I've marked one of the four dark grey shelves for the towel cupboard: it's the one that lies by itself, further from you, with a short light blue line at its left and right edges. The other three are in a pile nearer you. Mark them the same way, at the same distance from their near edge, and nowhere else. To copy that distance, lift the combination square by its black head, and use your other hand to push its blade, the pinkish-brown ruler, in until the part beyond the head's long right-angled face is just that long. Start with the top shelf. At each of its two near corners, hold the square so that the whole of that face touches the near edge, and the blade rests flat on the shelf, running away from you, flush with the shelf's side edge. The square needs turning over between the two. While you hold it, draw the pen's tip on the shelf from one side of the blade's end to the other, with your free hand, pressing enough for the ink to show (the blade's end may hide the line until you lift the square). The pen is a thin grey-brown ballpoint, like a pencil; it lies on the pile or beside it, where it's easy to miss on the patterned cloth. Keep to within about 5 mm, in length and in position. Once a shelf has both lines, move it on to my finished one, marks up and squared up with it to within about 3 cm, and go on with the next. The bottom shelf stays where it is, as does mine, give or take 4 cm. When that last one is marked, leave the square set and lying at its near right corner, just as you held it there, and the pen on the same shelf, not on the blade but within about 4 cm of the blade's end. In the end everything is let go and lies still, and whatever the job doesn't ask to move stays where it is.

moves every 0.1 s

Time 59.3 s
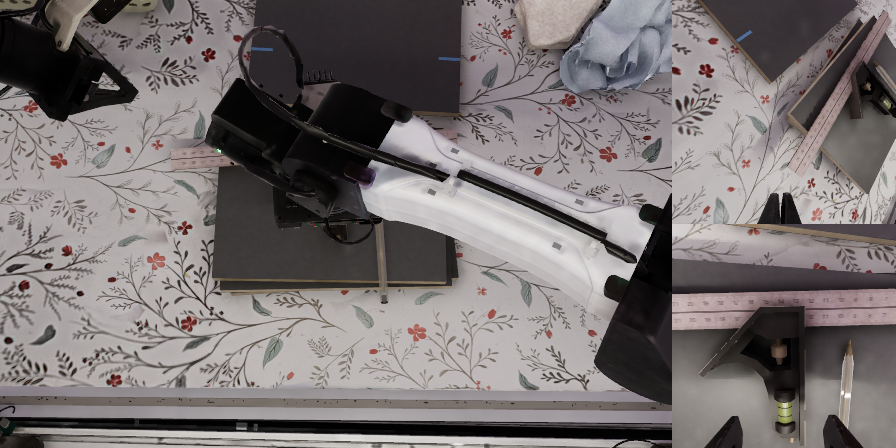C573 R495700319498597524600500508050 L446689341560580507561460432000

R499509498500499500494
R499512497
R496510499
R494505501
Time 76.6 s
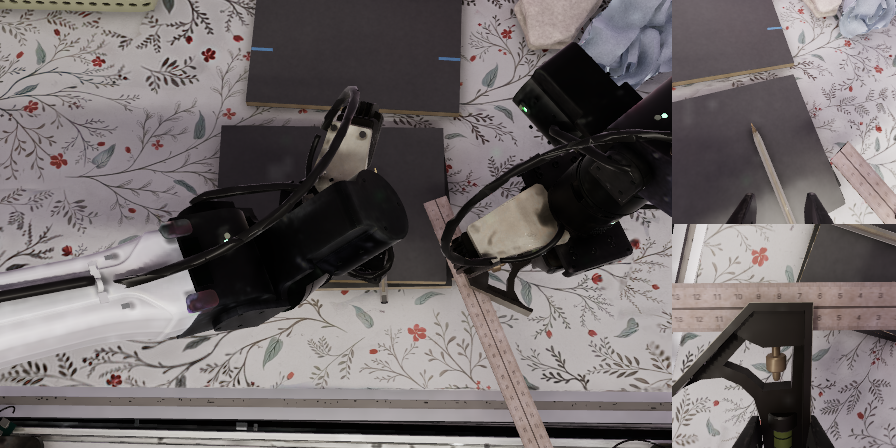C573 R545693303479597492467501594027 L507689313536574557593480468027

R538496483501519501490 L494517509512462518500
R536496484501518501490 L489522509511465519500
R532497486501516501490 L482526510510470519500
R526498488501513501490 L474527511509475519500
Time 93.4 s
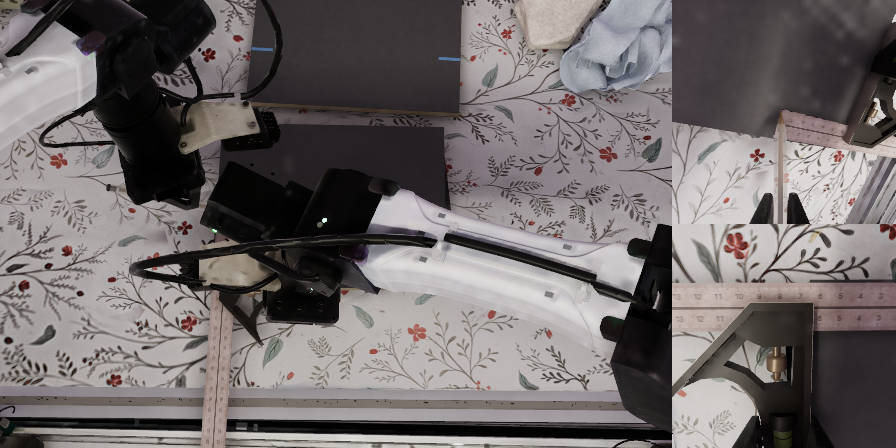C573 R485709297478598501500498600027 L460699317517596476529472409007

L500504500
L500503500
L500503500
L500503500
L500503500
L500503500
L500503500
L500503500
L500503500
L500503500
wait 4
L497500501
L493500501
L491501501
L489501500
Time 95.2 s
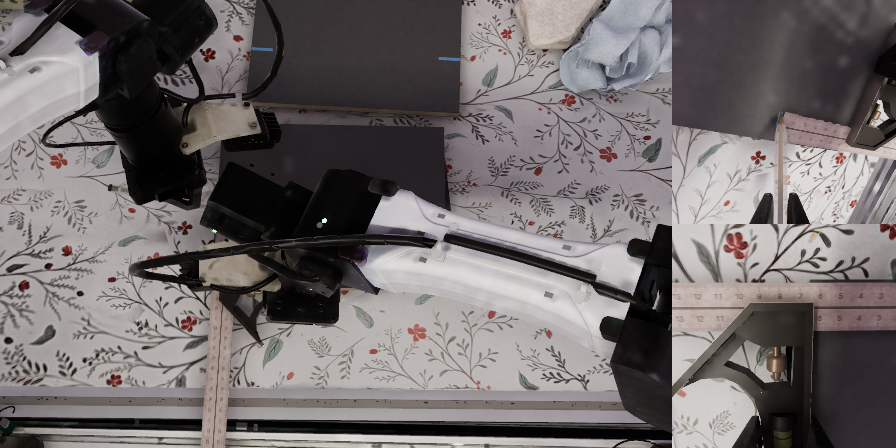C573 R485709297478598502500498600027 L460699317517595476529472409007

L488501499
L486500499
L484500499
L482500499
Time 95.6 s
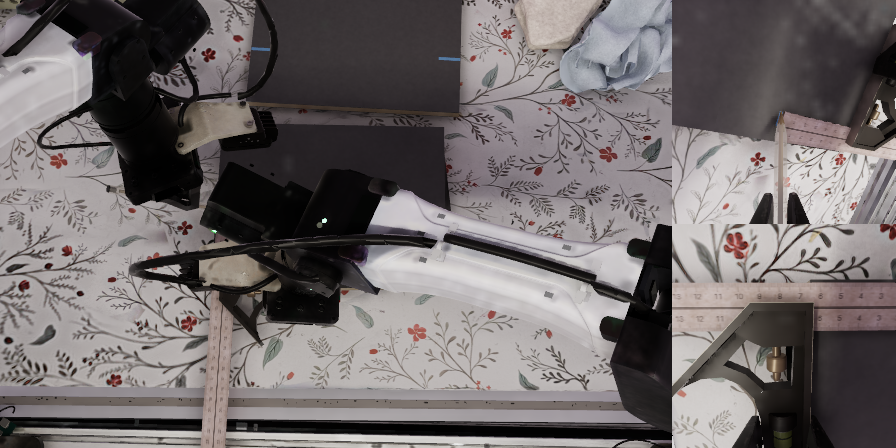C573 R485709297478598502500498600027 L460700317520595475529470409007

L481500499501500503494
L480499499501500504494
L481499499501500504494
L481499499500500505494
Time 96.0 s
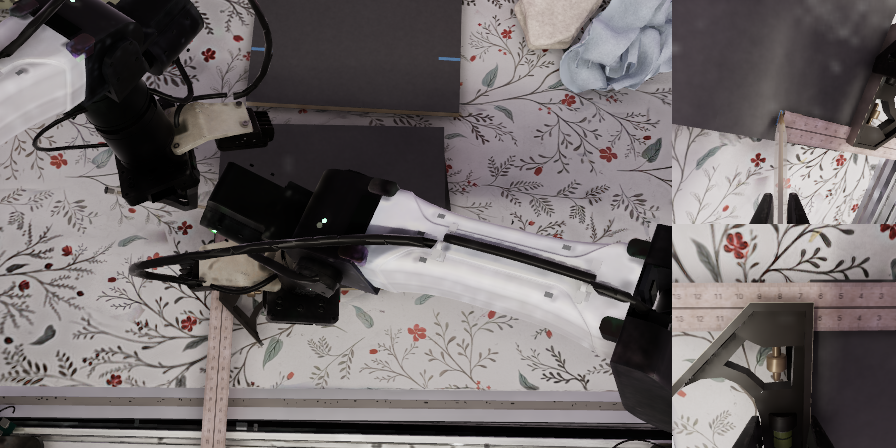C573 R485709297478598502500498600027 L459700317522595476528470409007

L481499499500501505494
L482499499500500505494
L482499499500500505494
L482498499501500505494
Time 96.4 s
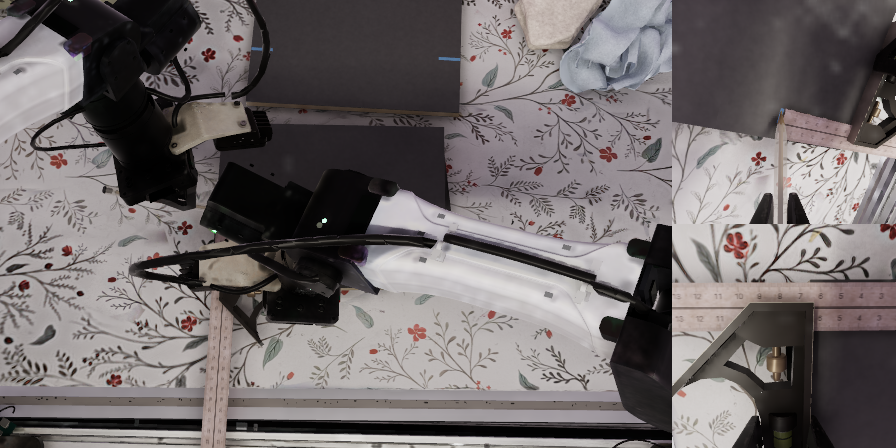C573 R485709297478598502500498600027 L458700317522594476528470409007

L483499498500500505494
L487499498501500505494
L491499499500501504494
L496499499
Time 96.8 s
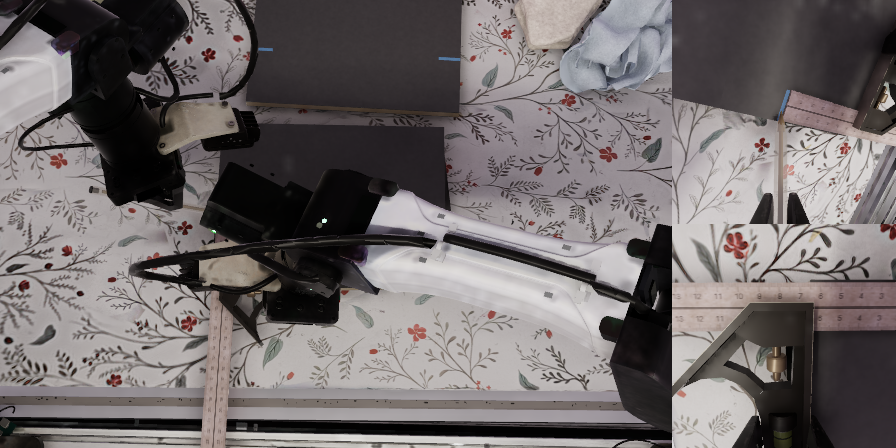C573 R485709297478598502500498600027 L456700317520595476529471409007

L497500499
L497500499
L497499499
L497500499
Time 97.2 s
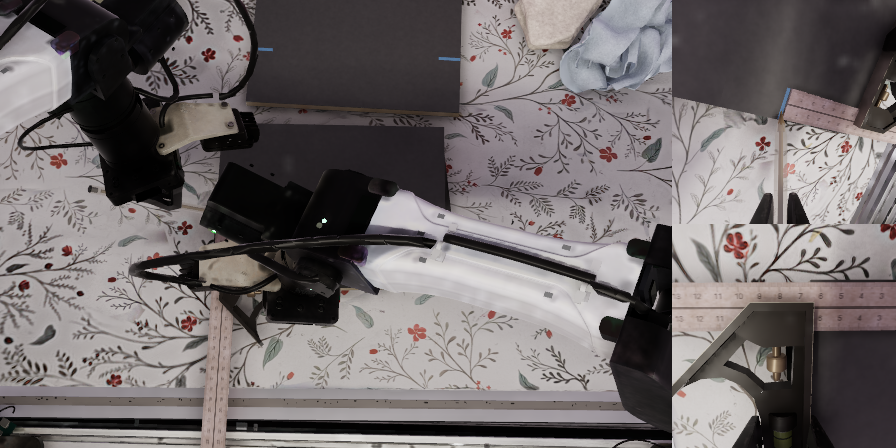C573 R485709297478598502500498600027 L455700317519595476529471409007

L498500499
hold
hold
hold
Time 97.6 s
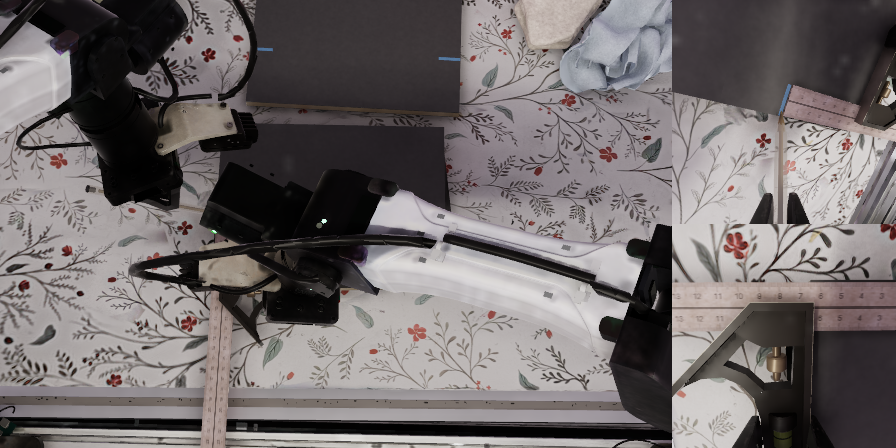C573 R485709297478598502500498600027 L455700317518595476529472409007

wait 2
L499499499
L497498500
L497493501
L496488502
L496482503
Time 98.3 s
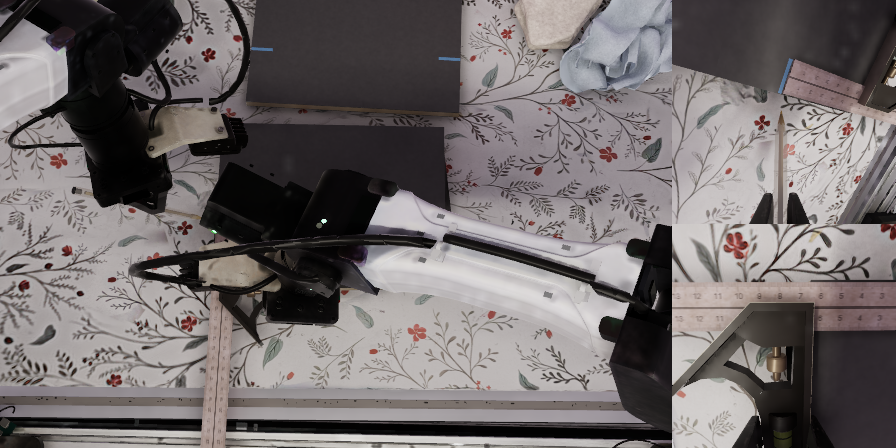C573 R485709297478598502500498600027 L450699316511596473531471409007

L506476509502500495494
R500491496 L514479511504500491494
R499483493 L517485510504500490494
R499470490 L517492508503500490494
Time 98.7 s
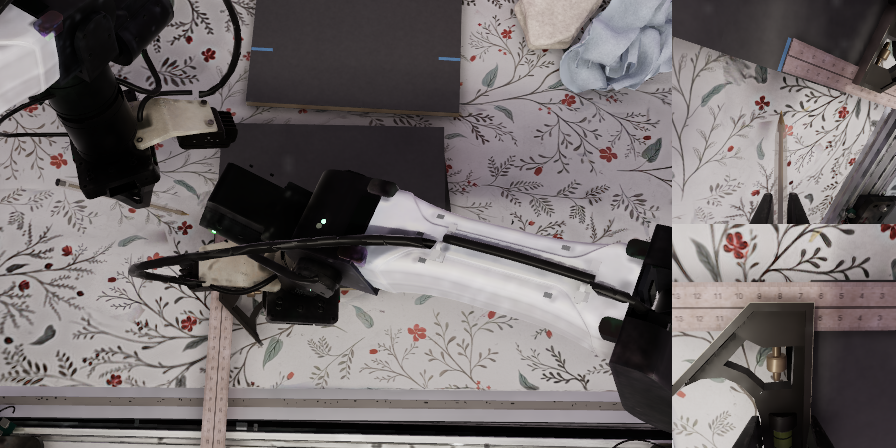C573 R485709297479598502500498600027 L448695316508596473532471410007

R500458490 L517493509504500490494
R502446491498501503490 L518493510505500489494
R501437493497502508490 L519493511505499489494
R502436498495505517490 L519493511505499489494
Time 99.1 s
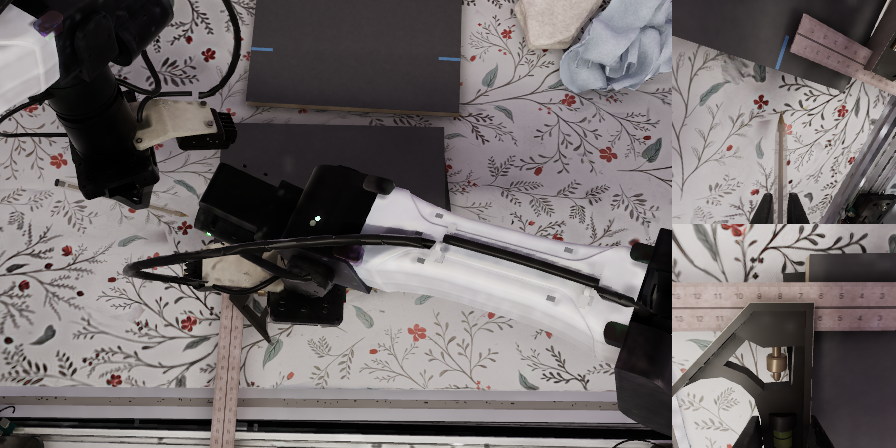C573 R488706296486599503502497600027 L449695316509596473531471409007

R504434504493508524490 L518493510504499490494
R506430508492511531490 L514485509504499491494
R503428514492512536490 L509479507503499494494
R496431514493512540490 L511480504504495496494
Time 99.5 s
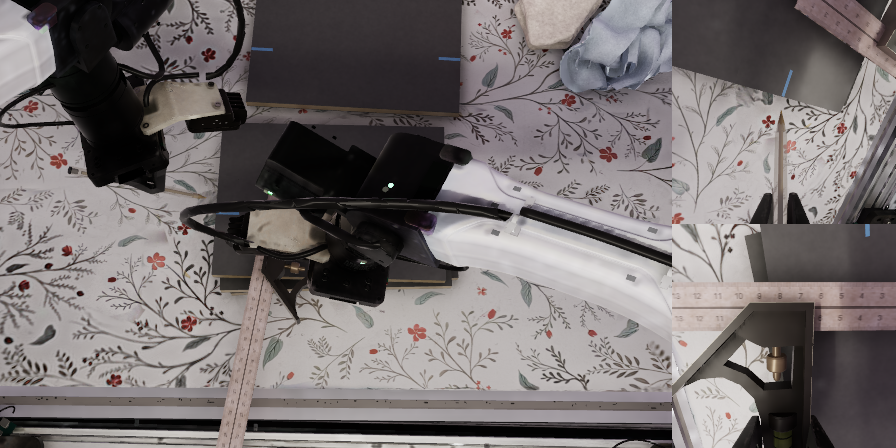C573 R497700301475597500516504599027 L453692320517596478530473408007

R491434511493510541490 L514484500505491497494
R489436509493509541490 L517493496507486497494
R488434510494508542490 L521499497509482497494
R488431512495508543490 L524505496510480497494
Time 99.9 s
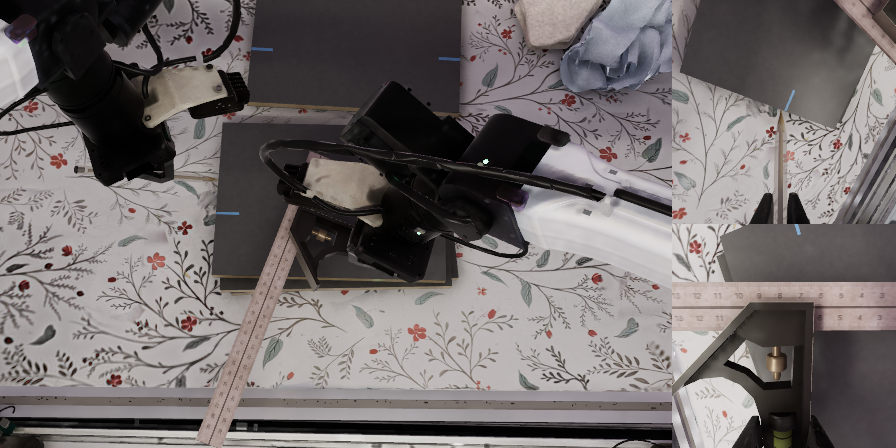C573 R503698306457590499530516594027 L456687320523597487539479410007

R489429513496508543490 L525509500510478497494
R488426514497508544490 L524511505511477497494
R482430508499503538490 L517510507509481499494
R483429507500502538490 L517508508510481498494
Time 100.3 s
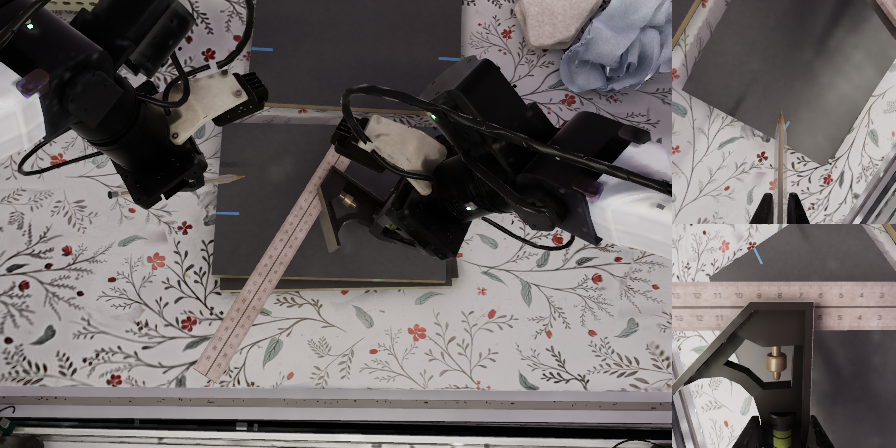C573 R507694312440580502541528587027 L463689319527596499552484416007

R485427508501502538490 L518508508511480498494
R492427509500504541490 L520509507513478498494
R490428507502501535490 L516507506510482499494
R484429505505498530490 L510505507508487499494
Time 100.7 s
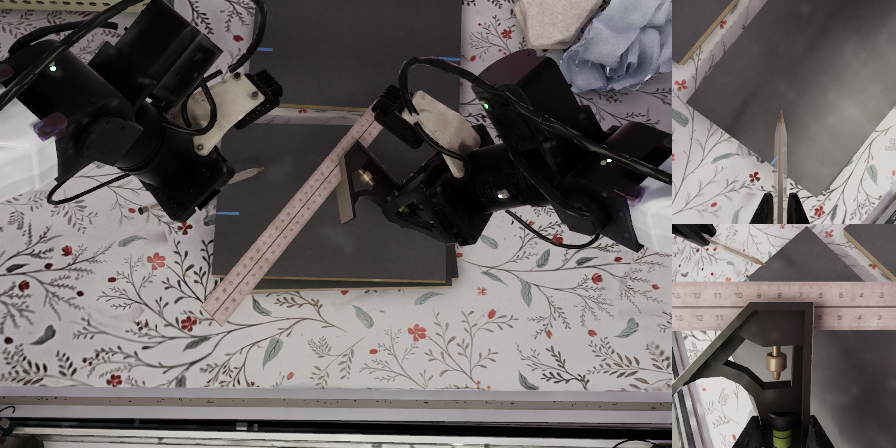C573 R511692316428570506546540579027 L468690319529595511563490423007

R484427505506497532490 L510505509509485499494
R490426505505499535490 L513507507511482498494
R498425508504502539490 L518508506512479498494
R496426508506501534490 L515506505510483498494
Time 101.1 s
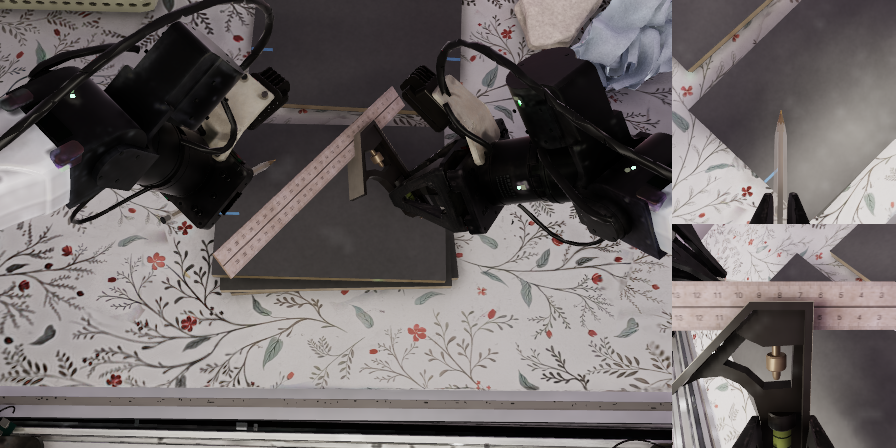C573 R513690319420560511548551571027 L472692319528594520572493430007

R488426505510497529490 L509503507508487498494
R482427498513492524490 L501503509506490499494
R487426498511494528490 L505506507508487499494
R496426503509498532490 L511507506511483498494
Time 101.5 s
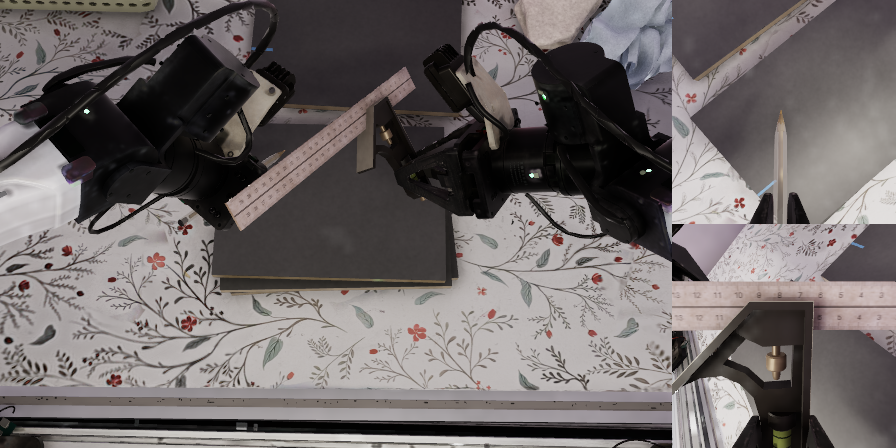C573 R513687321416552515547557567027 L475692321528592527577495437007

R503424507508502536490 L517508506513479498494
R500425507510500532490 L514506505511483498494
R494424503514496527490 L508505508509486498494
R487424497517491522490 L500508510506490500494
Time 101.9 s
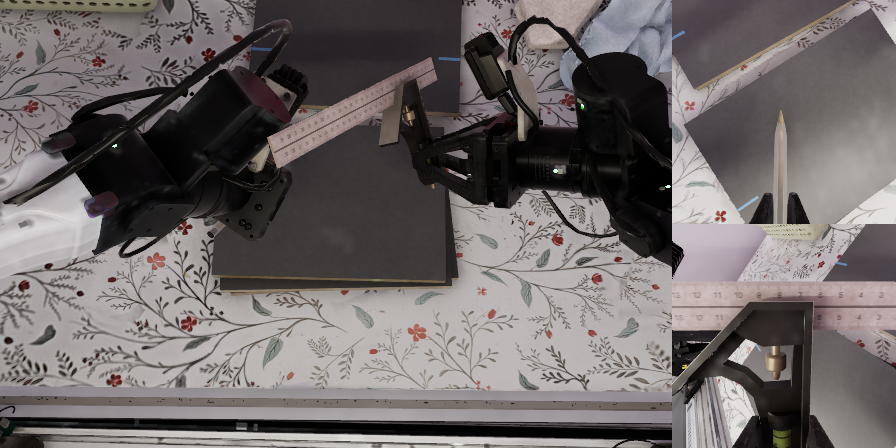C573 R517685325411541522545566560027 L479691321528589537583497445007

R488429495516491519490 L497510506504492502494
R495430499514495523490 L503513505506488501494
R502427504512500528490 L509514505509483500494
R508427509511504532490 L517515505512480499494
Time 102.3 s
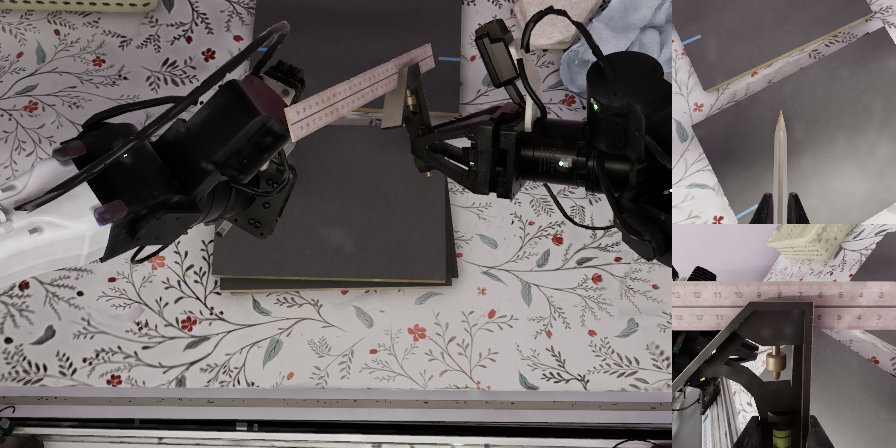C573 R517680327408531525540572557027 L481692322525587543588499452007

R514431512509507532490 L520514505513478498494
R514432513508507532490 L519511508514476497494
R514433514509508532490 L518507511515475496494
R515437515508509532490 L520501513517475495494
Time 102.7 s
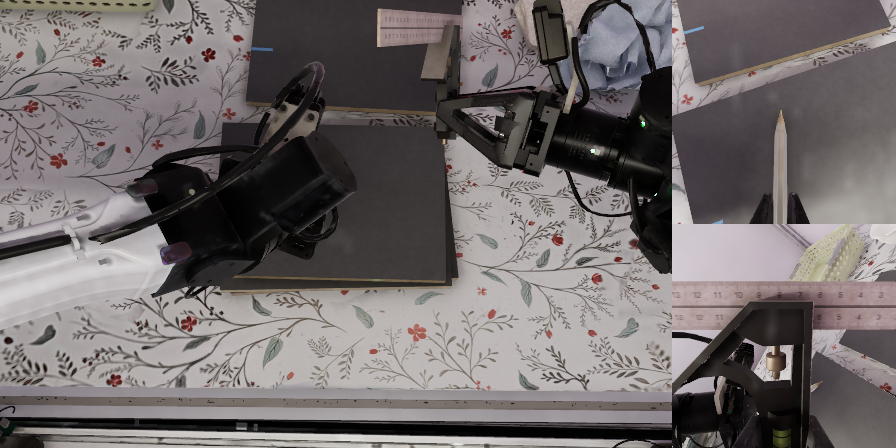C573 R522672332407511536529582549027 L486698321516583554595503468007

R517443515507510531490 L523497514518475493494
R513449509508507524490 L522499513518475493494
R509452503511504517490 L520503512518475494494
R505455498514501512490 L513508510515479496494
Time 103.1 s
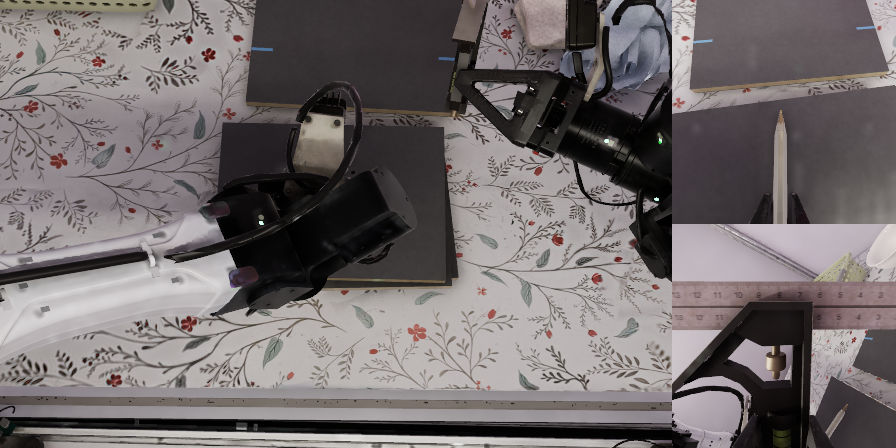C573 R525668337410498544519589542027 L494699323508575566599501487007

R503460495514499509490 L506511508512484497494
R502464495514499507490 L500511506509489499494
R502467495513499506490 L499505506508492499494
R502470495513499505490 L500505505507494499494
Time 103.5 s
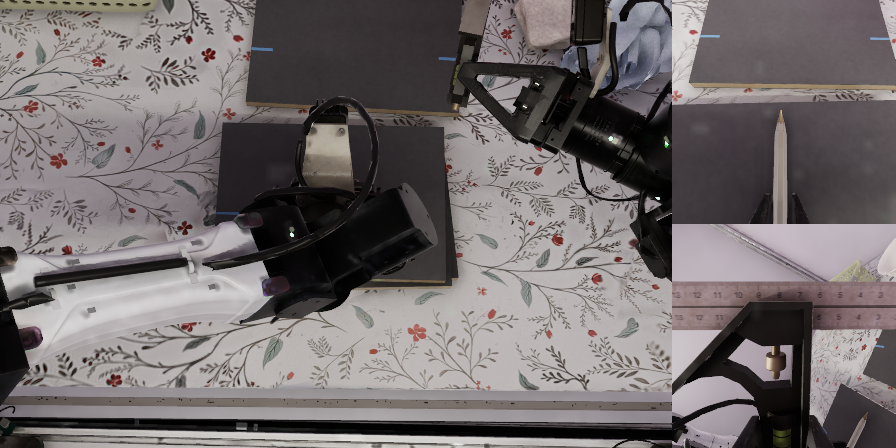C573 R525665337411494544516588545027 L495703324503572570600499496007

R502474496511499504490 L500507504506496500494
R501478496509499503490 L500510503505497501494
R500483496507499502490 L499510502505497502494
R499488496505499501490 L498513501504497503494
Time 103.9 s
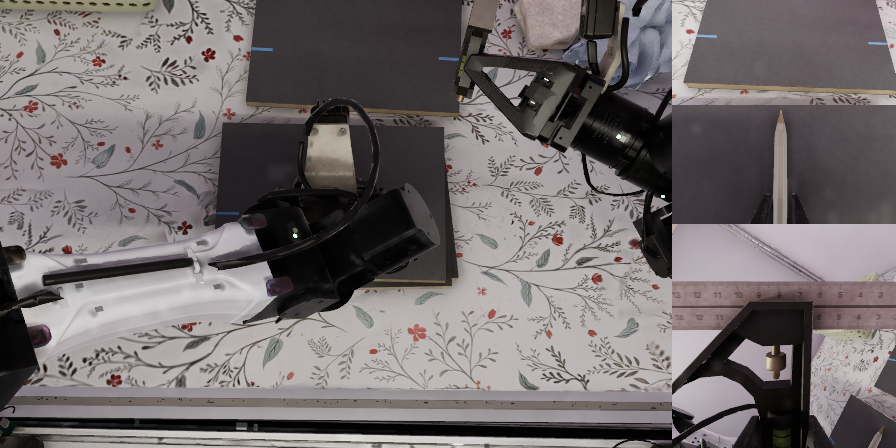C573 R525660336411487543513585551027 L496704324504571571600498497007

R499494498 L497514501504498503494
L497512501504498503494
R498503501 L497509501505498502494
R499503501 L495509500504498503494
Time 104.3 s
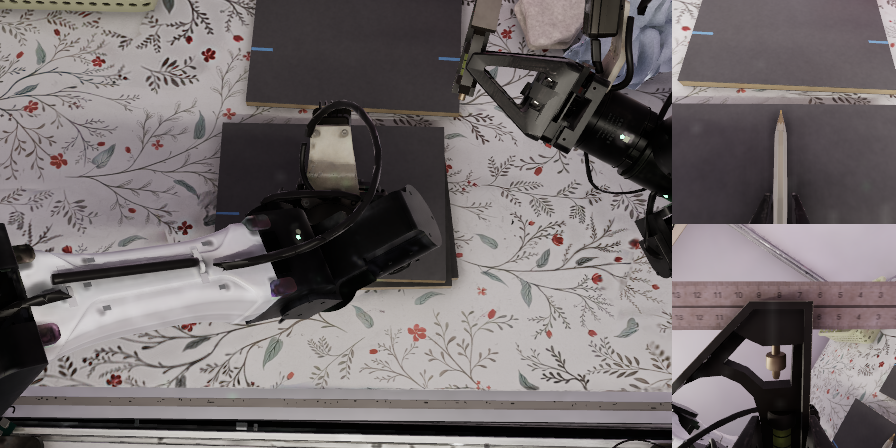C573 R525658335411486543512584554027 L497705325504570571600497497007

R499503502 L494509500504498504494
R499503502 L494508500504498504494
R499503502 L494508500504498504494
R499503502 L495508499503498504494
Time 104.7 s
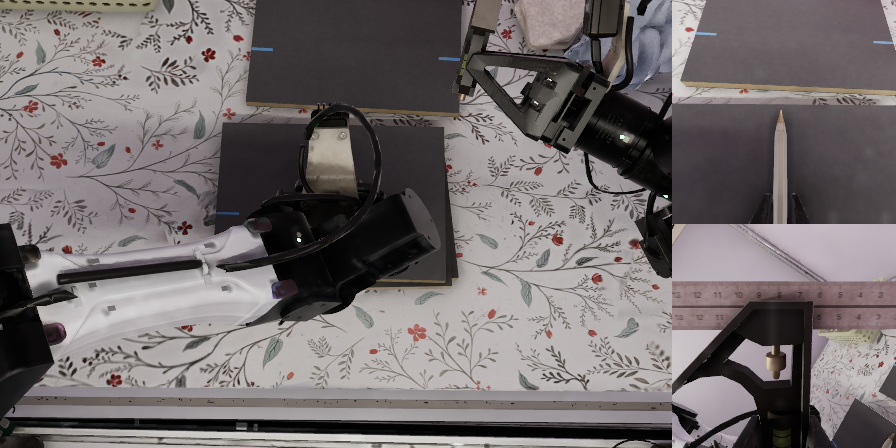C573 R525658335411486543512584554027 L496706325502569572600498498007

R500503502 L497505499502499503494
R500502502
L499498500
L499498500
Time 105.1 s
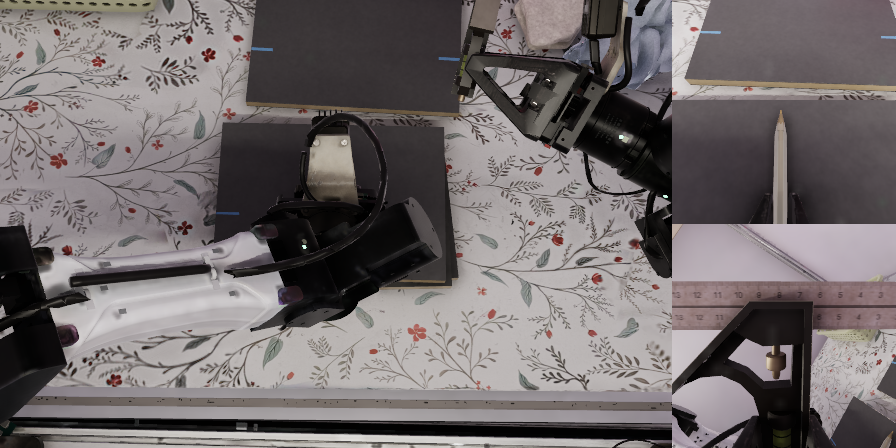C573 R525659335411487543513584553027 L495707325500568573600501499007

hold
hold
hold
hold
hold
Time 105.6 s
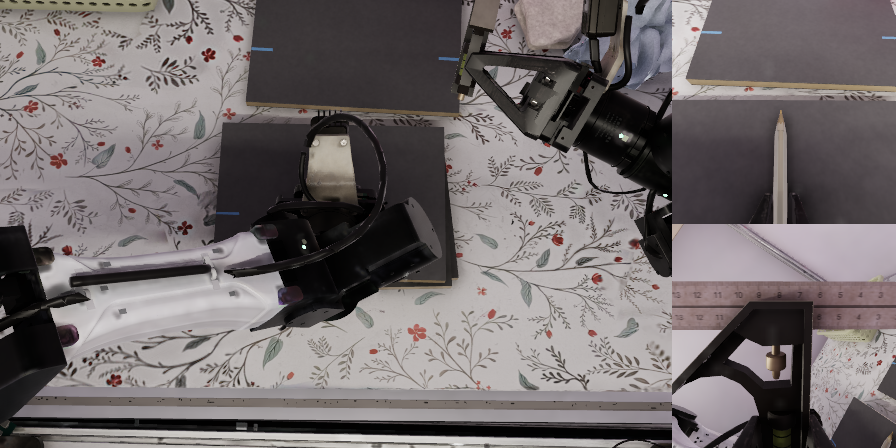C573 R525659336411487543513584553027 L495707325500568573600501499007

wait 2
L500498500500500499515
L500498500500500499515
L501498500500500499513
L502497500
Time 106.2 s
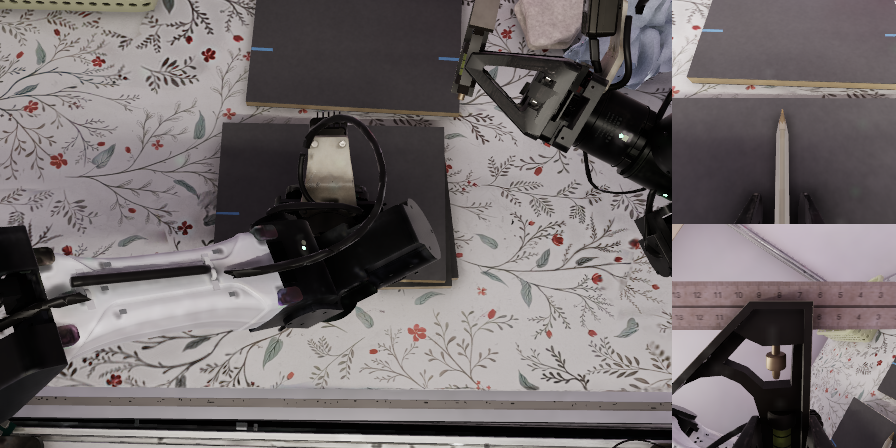C573 R525659336411487543513584553027 L495708324500568573600501499020

L502497501
L502497500
R496500499 L502485500
R492500497500499500490 L502474500
R490500497 L499460502500502495500
R489501498 L497448504501504490500
R487503498499499499490 L495449505501508484538
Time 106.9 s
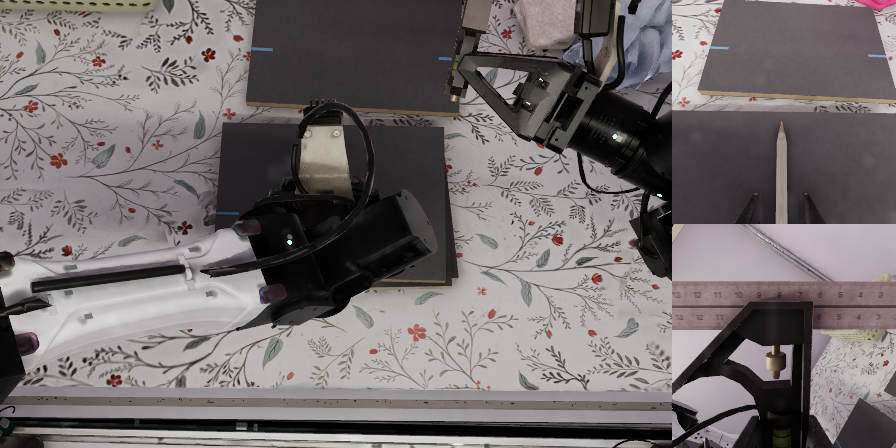C573 R523657334410486541511584554027 L494698324505567574600495498027

R487504499 L492461504500512481538
R486506500498500499490 L491476506500514480524
R485506499499500499490 L496483507500515478500
R483507499499499499490 L502481506501517476500
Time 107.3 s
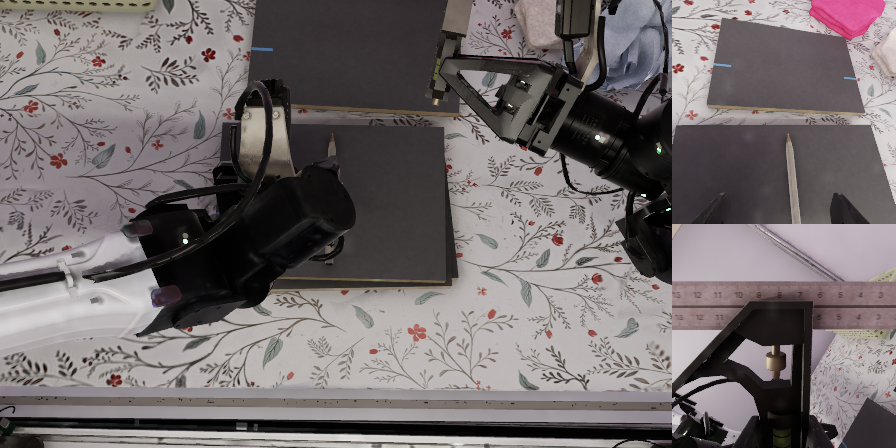C573 R519657334409486539510584554027 L488691324523565573597478490058

R482506499 L506475505502518474500
R481504499499499499490 L507470506503519473500
R481503498 L507467506504519472500
R482504498499499499490 L506468505504519472500
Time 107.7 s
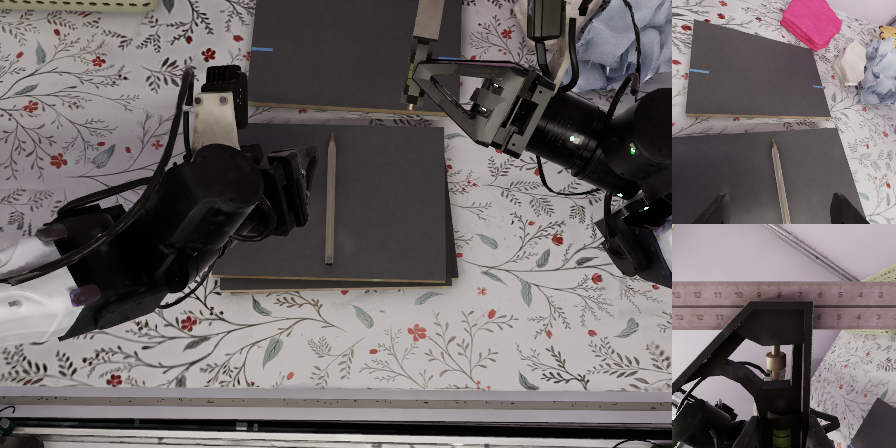C573 R513657332408485537508584554027 L484686325545557569587456479058

R483505498 L506468503505519472500
R484506498499500499490 L506467501505520472500
R485506497499500499490 L505465500506520472500
R486505496499499499490 L504462500506521471500
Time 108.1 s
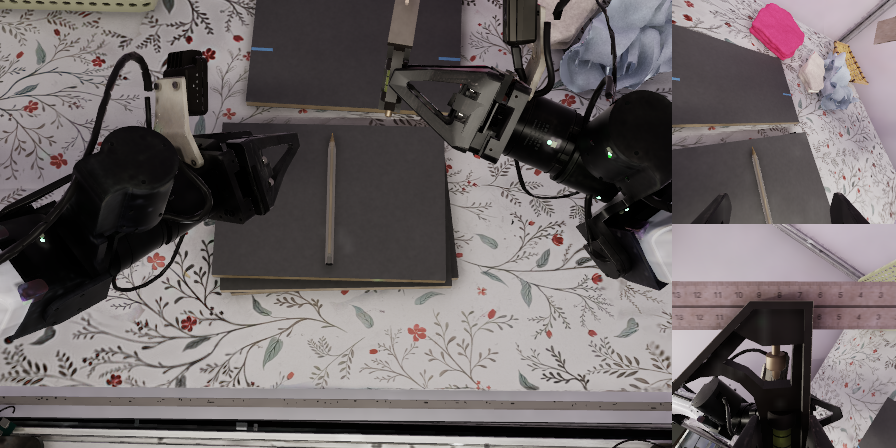C573 R509658331407486535507584554027 L482681327564544563572438470058

R487504495 L503461499507521471500
R487504494500499499490 L503460497507521471500
R487504493500499499490 L502460495507521470500
R487505493500498499490 L502459493507521470500
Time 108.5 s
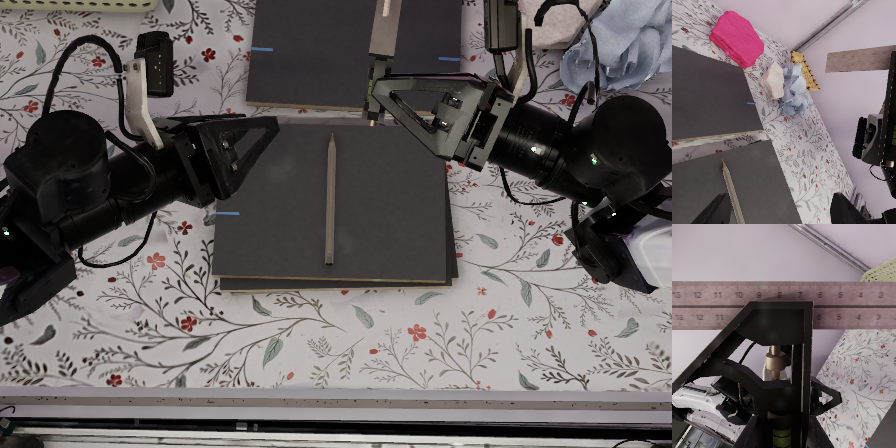C573 R505658329407486532506584554027 L479675328580524555551424460058

R488504493 L500460493507521470500
R489504492500498499490 L503465491506521472500
R489503491500498499490 L505468488505522474500
R490503490500498499490 L514471481505522478500
